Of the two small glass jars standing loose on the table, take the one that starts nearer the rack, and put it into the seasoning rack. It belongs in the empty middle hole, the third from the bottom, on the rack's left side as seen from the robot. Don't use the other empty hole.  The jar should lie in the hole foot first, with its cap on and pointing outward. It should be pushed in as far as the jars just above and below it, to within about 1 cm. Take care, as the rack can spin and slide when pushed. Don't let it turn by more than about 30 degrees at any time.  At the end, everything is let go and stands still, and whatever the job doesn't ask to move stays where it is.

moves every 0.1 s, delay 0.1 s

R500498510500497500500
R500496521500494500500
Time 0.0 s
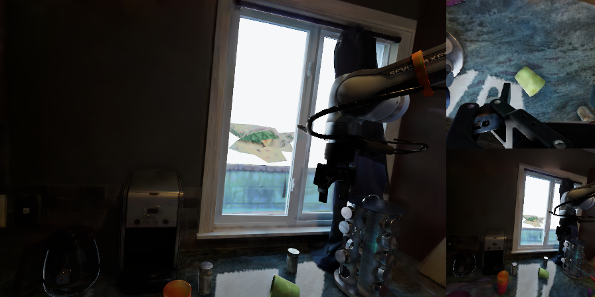C505 R582549404498600493413495451089e643467305

R500498536501490500500
R501500548501487500500
R502503552501486499500
R501508555501485499500
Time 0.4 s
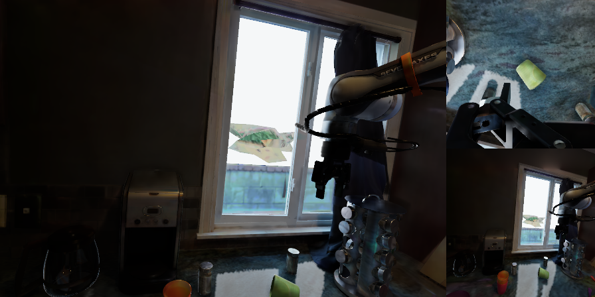C505 R581548411497600494417494444089e640466310

R501512555501485499500
R500513553501485499500
R501517553501485499500
R501520552501484499500
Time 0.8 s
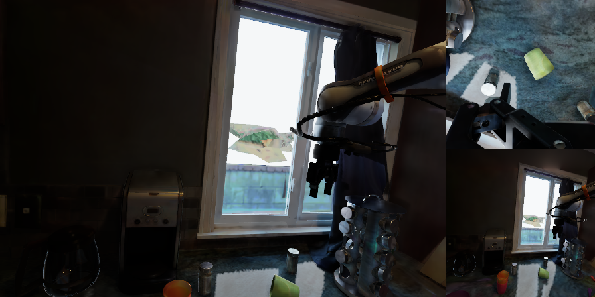C505 R581551424498600494425495434089e635465321

R502521550502485499500
R502524549502485499500
R502527548502484499500
R502527545502485499500
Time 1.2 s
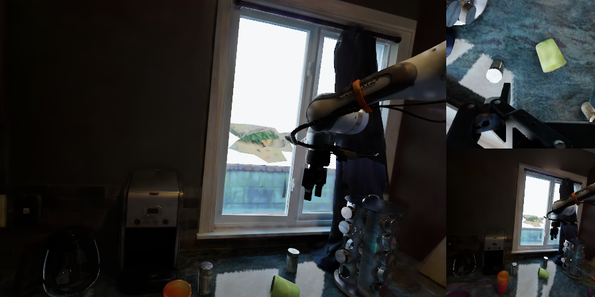C505 R581558437498600495435495425089e629466332

R503530544502485499500
R503533543502485499500
R503533540501485499500
R502536538501485499500
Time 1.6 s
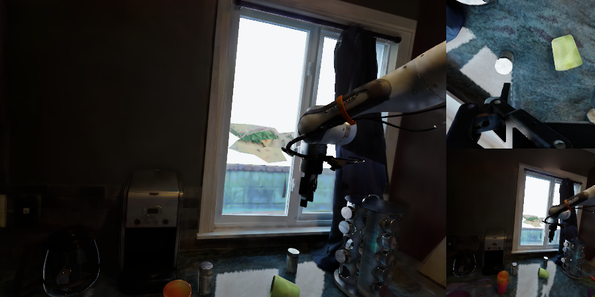C505 R581567448499600497445497416089e625469342

R502538536501484500500
R501538534502485500500
R501541530502485500500
R500543528501485501500
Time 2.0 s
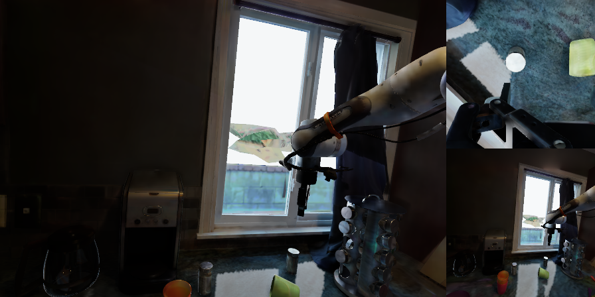C505 R581578456501600498458498409089e620473351

R500542525501485501500
R500543521501485501500
R499540518501487502500
R498536514501488502500
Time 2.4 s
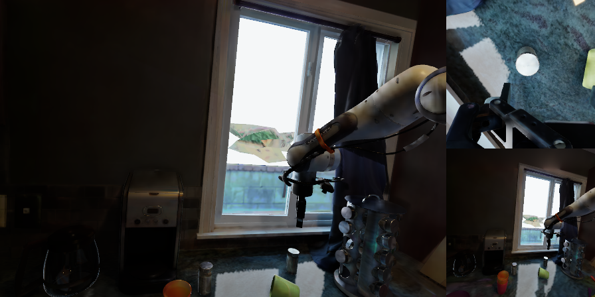C505 R582590461502600499469499405089e617477358

R498529512501490502500
R498520509501492502500
R498516508501494502500
R498513506501495502500
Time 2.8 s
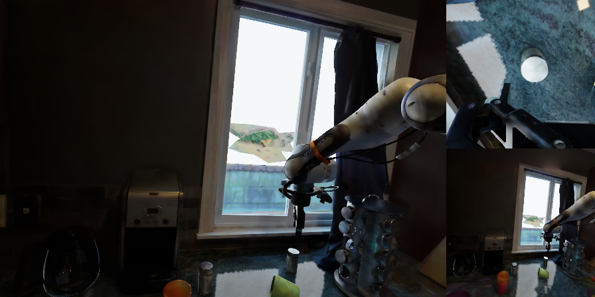C505 R582601464502600499478500402089e615481363

R498512505501496502500
R499511505500496502500
R499511504500497502500
R499511504500497502500
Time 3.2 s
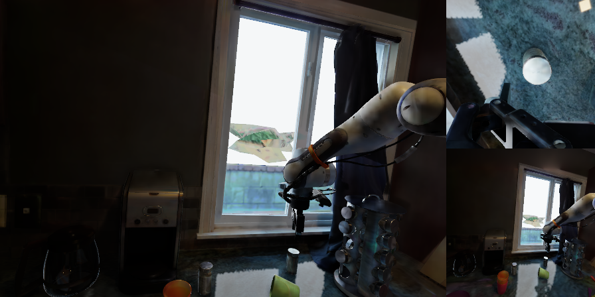C505 R582604465502600500481500402089e614482365

R499510504501497502500
R499509504501497502500
R499506504500497502500
R499503503500498502500
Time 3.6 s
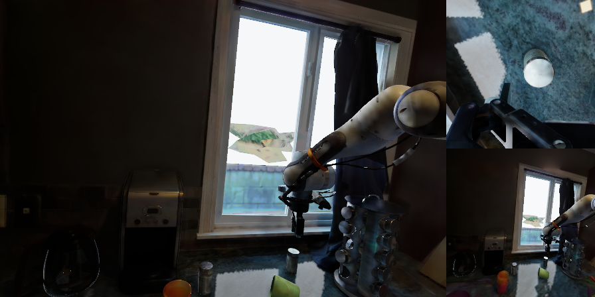C505 R582607465502600500483500402089e614483366

R499501503
R499500503
R499500503
R500500503
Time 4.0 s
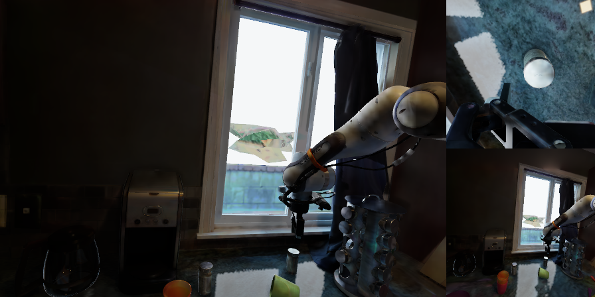C505 R581607465502600500483500401089e614484367

R500501502
hold
hold
hold
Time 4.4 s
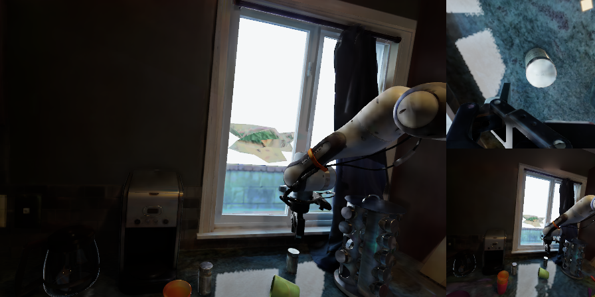C505 R582607466501600500484500401089e614484367

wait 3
R501508501
R501516502
R501526502
R501530502
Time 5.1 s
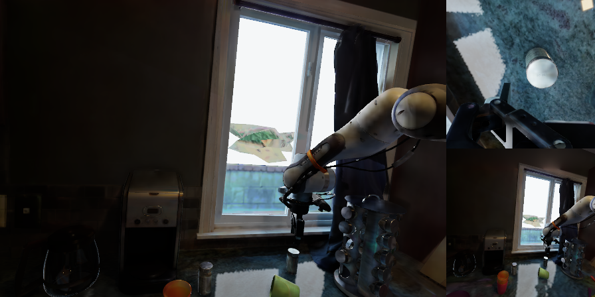C505 R581609466500600500484500401089e614485368

R501528502
R501524502
R500518502
R500514502
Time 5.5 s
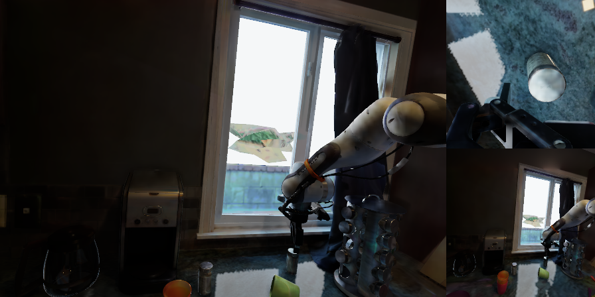C505 R582617466501600500484500401089e613488371

R499511501
R499509501
R500508500500500500494
R500509500500500500494
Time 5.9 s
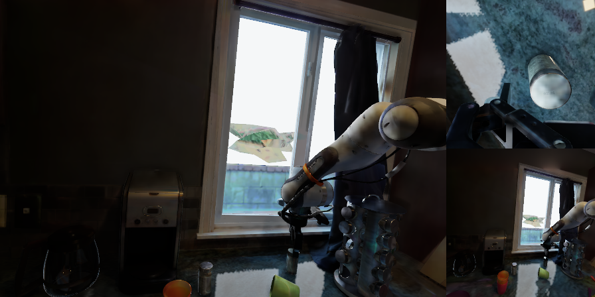C505 R582622467501600500484500401088e612490373

R500509500500500500495
R500507500500500500460
R500504500500500501460
R500501501500500501460
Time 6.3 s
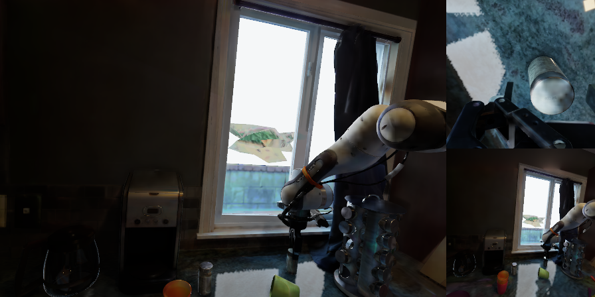C505 R582624466501600500484500401078e611491374

R500499500500500500460
R500499500500499500460
R500499499500499500460
R500500499500500500460
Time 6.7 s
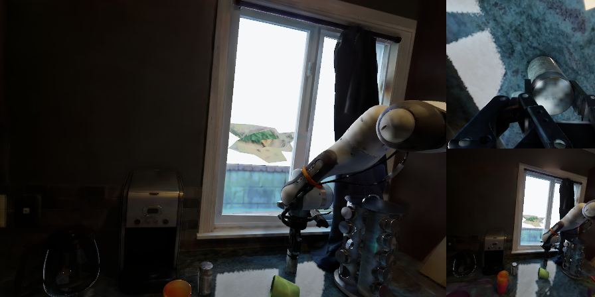C505 R582624467500600500484500401045e612491374

R501500499500500500460
R501500499500500500460
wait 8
R501492499500499498490
R501484499500499496490
R501475497501496488490
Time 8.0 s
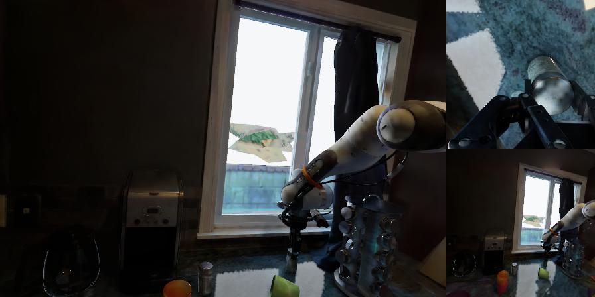C505 R582624467500600500484500401045e611491374

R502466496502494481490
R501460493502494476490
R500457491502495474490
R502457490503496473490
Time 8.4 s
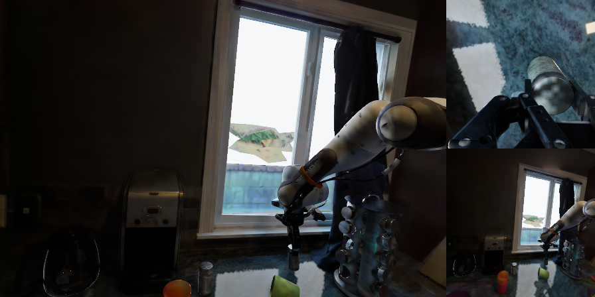C505 R582619466515599503494504400045e608490371

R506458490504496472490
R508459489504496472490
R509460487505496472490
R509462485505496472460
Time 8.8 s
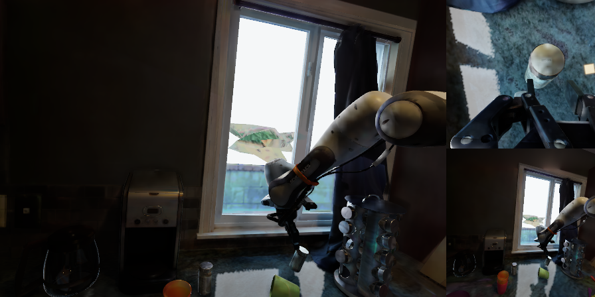C505 R581610462539592507504506400036e602488366

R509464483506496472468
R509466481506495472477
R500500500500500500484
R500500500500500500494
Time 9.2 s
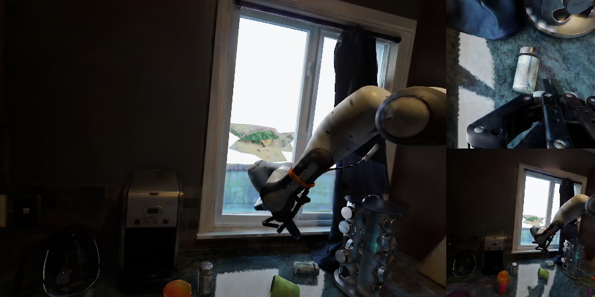C505 R582603457558580513513506401003e598487362

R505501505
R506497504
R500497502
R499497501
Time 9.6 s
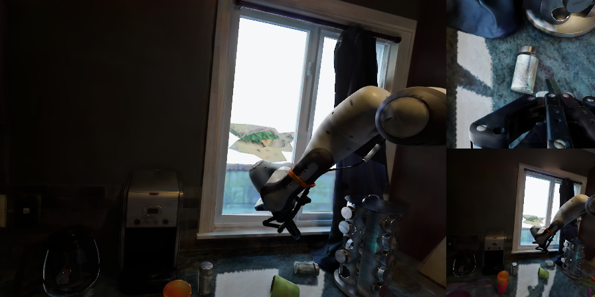C505 R583604457557581512513505401000e598487362

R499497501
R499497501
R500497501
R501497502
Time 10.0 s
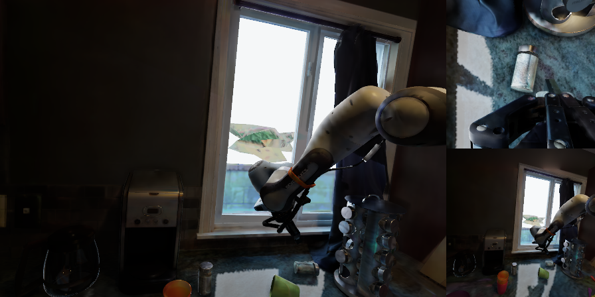C505 R582604457557581512513505401000e598487362

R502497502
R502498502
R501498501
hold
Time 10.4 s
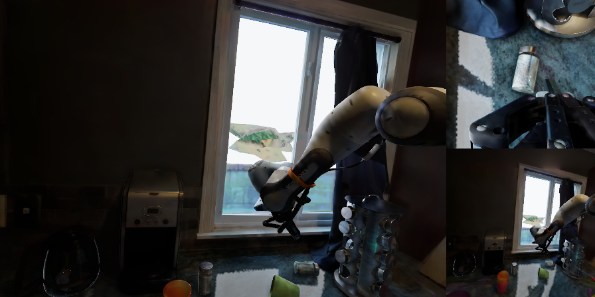C505 R583604457557581512513506401000e598487362

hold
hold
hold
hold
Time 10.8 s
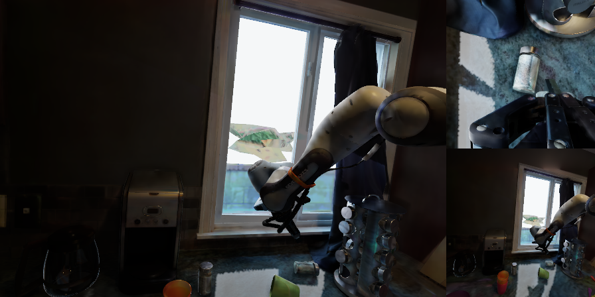C505 R582604457557581513513506401000e598487361

hold
R507504503499502501540
R513509507498503502540
R521519512497505504540
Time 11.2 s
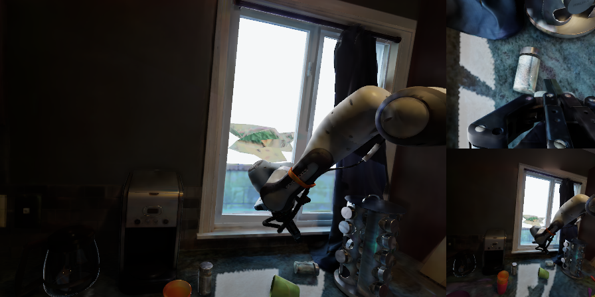C505 R583603458557581513512507401008e598487362

R527530516496507506540
R522531515496506507540
R517535516496505508540
R511534514495504508540
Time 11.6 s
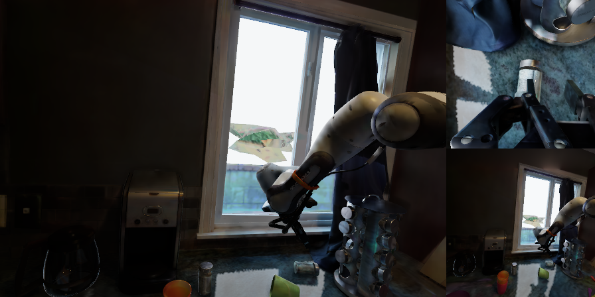C505 R592608461557582507505506400045e600489365

R506531513495503508539
R504528512496502507530
R501523510497501506521
R499521508497500506512
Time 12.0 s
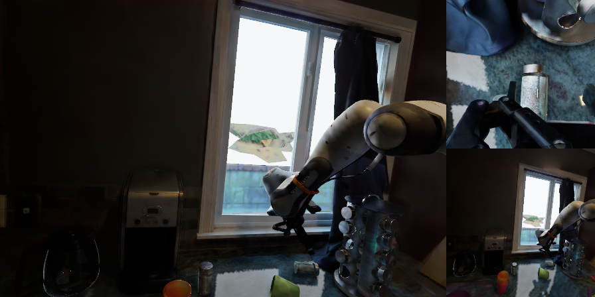C505 R596615463554584502499503400081e600493370

R497520506497500506500
R496519506497500506500
R496519506497500506500
R496519506497499506500
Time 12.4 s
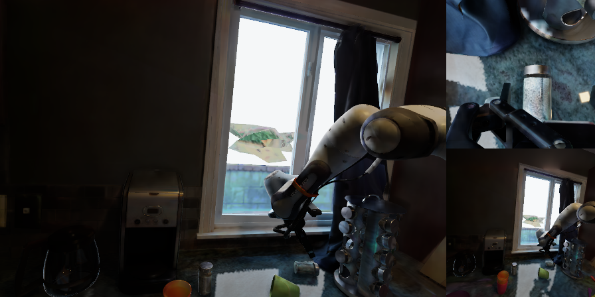C505 R597618464553585501497503400089e600495372

R496519505497499505500
R496517505497499505500
R495515504498499505500
R495512504498499505500
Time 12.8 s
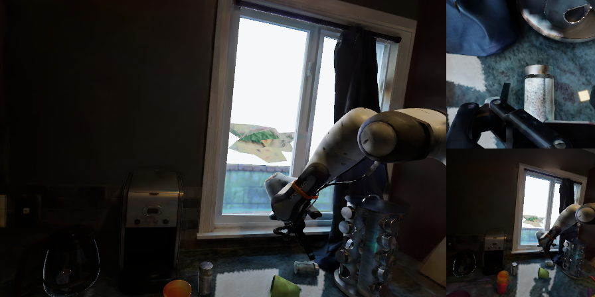C505 R598621465552585500496502400089e600496373

R494510504498499505500
R494509503498499505500
R494509503498499505500
R495509503498499505500
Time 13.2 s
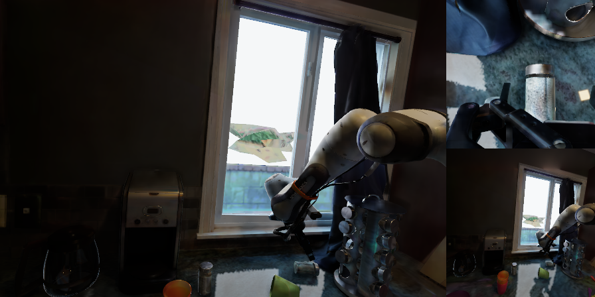C505 R598621465552586500496502400089e600497373

R496508503498498504500
R498506502499499503500
R499503501
hold
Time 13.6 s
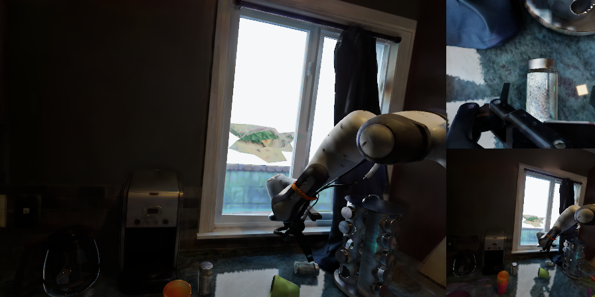C505 R597623466548587499497500400089e600497374

hold
hold
hold
hold
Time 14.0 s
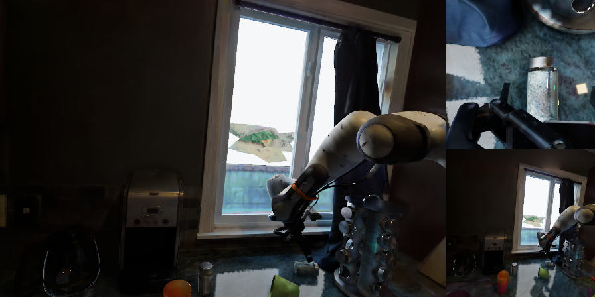C505 R596624466548588499497500400089e600498375

hold
R500505499
R499512500
R499520500
R499525500
R499524500
R499521501
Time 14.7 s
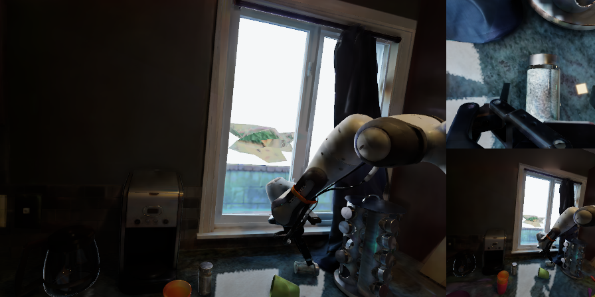C505 R596628465548588499498500400089e600499376

R499517502
R499514503
R499513503
R499512503
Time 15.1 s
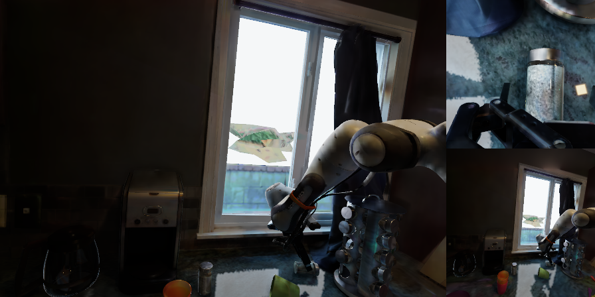C505 R596633465548588499499499400089e599502377

R500510502
R500510502
R500510501
R499509501
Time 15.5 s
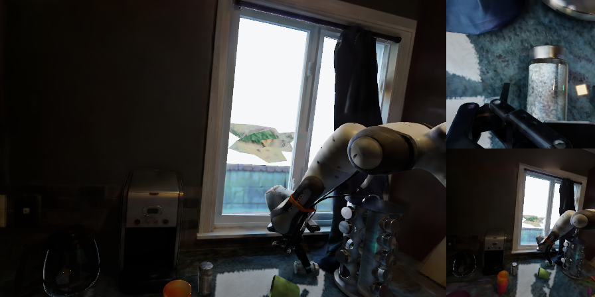C505 R596635465548588499499499400089e598504378

R499507501501503499460
R499504502501503499460
R499503502501503499460
R500502501501503499460
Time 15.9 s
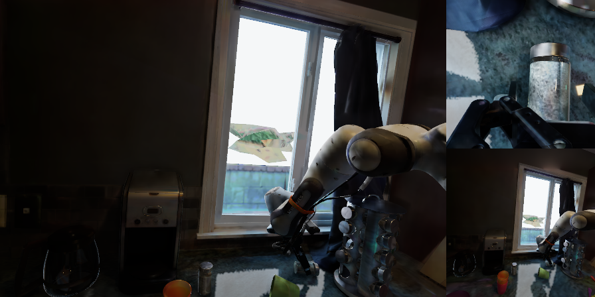C505 R596637466548588499499499400070e598505379

R500502500501503499460
R501501499501503499460
R501500499500502499460
R501500499500501499460
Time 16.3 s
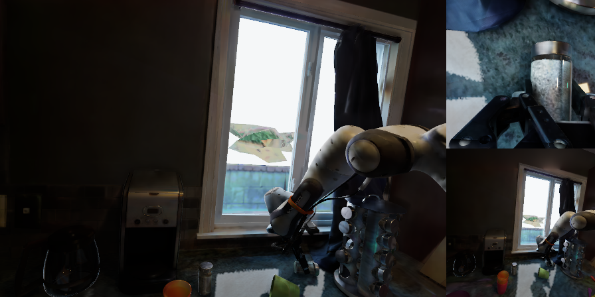C505 R596637466548588499497500400044e598505379

R501500499500500499460
R501500499500500499460
hold
hold
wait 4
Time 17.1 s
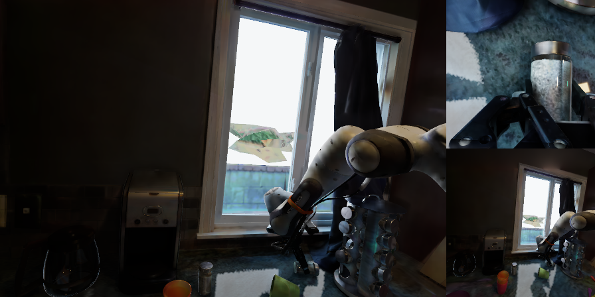C505 R596637466548588498496500400044e598505379

hold
hold
R495492499
R489484498
R475480498500498500490
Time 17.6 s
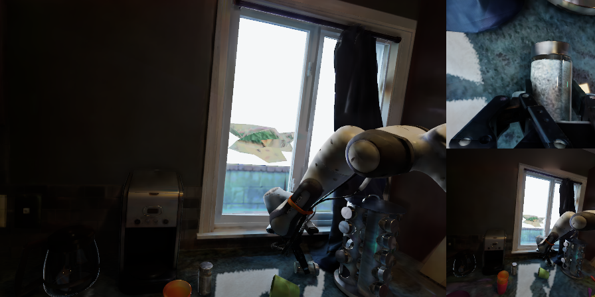C505 R596637466549587498497500400044e598505379

R462475499500496500490
R456473499501495500490
R453475499501493500490
R452478499501492500490
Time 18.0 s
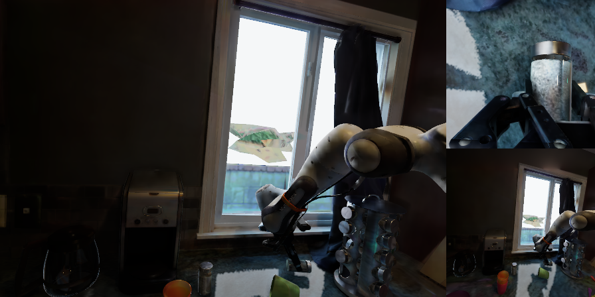C505 R585634465549587499500499400044e595506378

R455481499501491500490
R455484500501491500490
R454487501500490500490
R455490502500490500490
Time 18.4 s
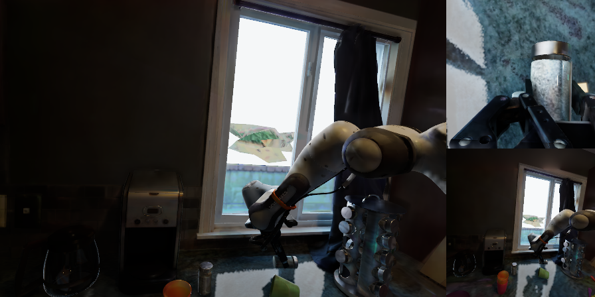C505 R571630463548587504509500400044e591506375

R453494503500489500490
R452497503500488500490
R454498504499488500490
R453500504499489500490
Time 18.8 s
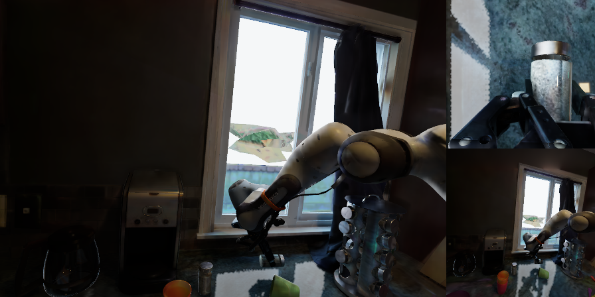C505 R559630462548588508516501401044e588508374

R455501505499490500490
R459502505499491499490
R466502506499492499490
R473504506499493499490
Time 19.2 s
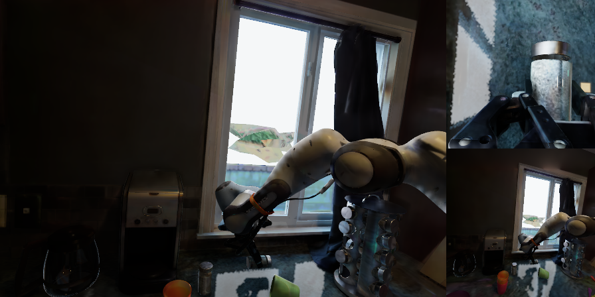C505 R545631460547588512524501403044e583514373

R479506507499495500490
R483506507499496500490
R486504506499496500490
R487503505499496500490
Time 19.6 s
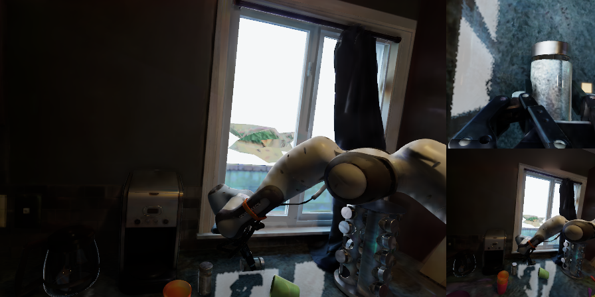C505 R540635460547587513526500403044e580520374

R488501504499496500490
R490501503499497500490
R492501503499497500490
R494500503499497500490
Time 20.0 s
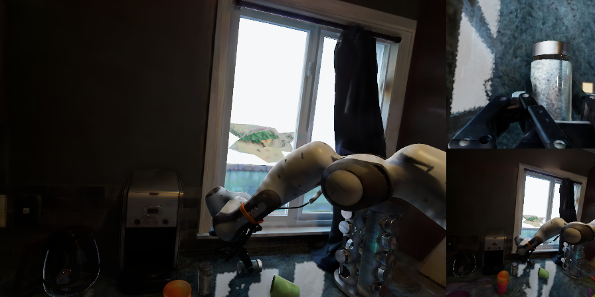C505 R538637461547587513526501403044e579523374

R495501502499497500490
R495501501499497500490
R495501501499497500490
R496501501499497500490
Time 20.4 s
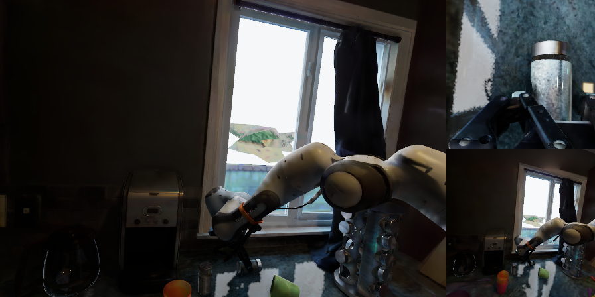C505 R538637461547587513526501403044e579524374

R496501501499497500490
R496501501499497500490
R496501501499497500490
R497501501
R498501500
hold
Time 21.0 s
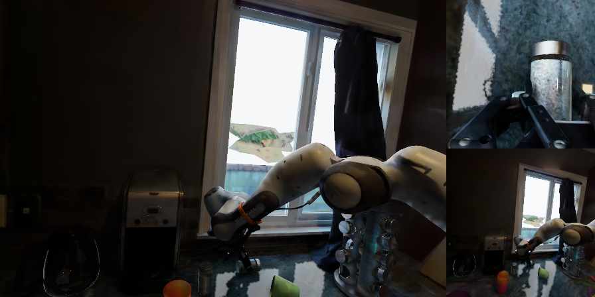C505 R537637461547587514528500404044e579524374

hold
hold
hold
hold
